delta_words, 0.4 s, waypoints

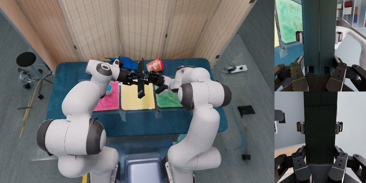R 34 882 636, -88 -48 -1, 48 -88 0, 59. L 20 874 589, 88 48 2, 48 -88 0, 58. Camera 1228, 0 86 50, 100 0 0

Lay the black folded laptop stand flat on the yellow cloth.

R right 4 up 11 near 5 tipright 24 close 40 L right 1 up 4 near 7 cw 1 tipright 24 close 40
